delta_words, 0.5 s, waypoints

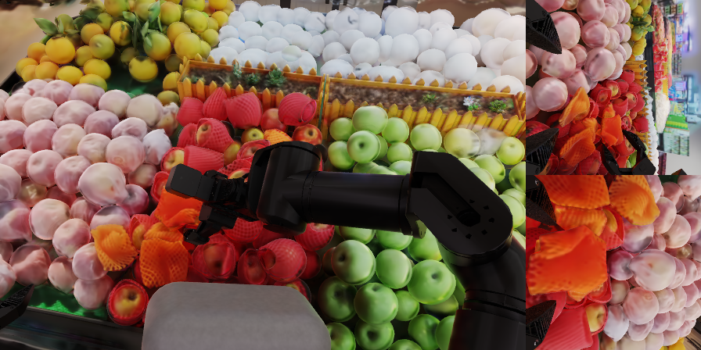R -151 753 542, -54 71 45, 25 -37 89, 92. L -434 704 373, 53 26 81, 84 0 -54, 92. Camera 918, 0 76 65, 100 0 0

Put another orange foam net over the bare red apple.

R left 4 away 1 tipaway 0 close 7
